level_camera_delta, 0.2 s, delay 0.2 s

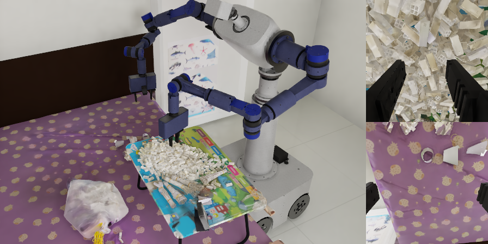R -228 1167 1948, -1 100 -1, -94 -1 -33, 82. L -41 1074 1411, -1 100 0, 67 1 74, 32. Camera 1452, 0 56 83, 100 0 0

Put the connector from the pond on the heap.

R501503502501500500501 L522480482500482500501
